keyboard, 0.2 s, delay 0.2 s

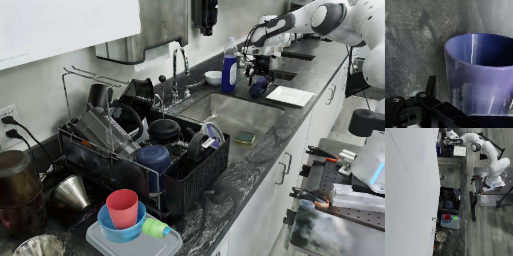R 338 594 1488, -5 100 -7, 85 1 -53, 83. Camera 776, 0 49 87, 100 -1 0

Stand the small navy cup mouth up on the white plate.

> x41
